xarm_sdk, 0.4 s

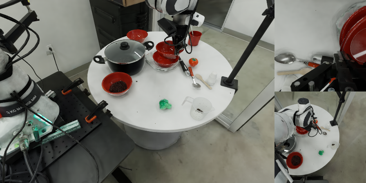R 676 -150 140, 0 0 -100, 51 86 -1, 3. Camera 61 -467 594, 45 47 -75, 69 -72 -4
arm.set_servo_cartesian([676.5, -149.6, 139.6, -179.7, -0.1, 149.6])
arm.set_gripper_position(28)

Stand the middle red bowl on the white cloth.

arm.set_servo_cartesian([678.6, -151.4, 141.5, -179.8, -0.4, 149.6])
arm.set_gripper_position(3)
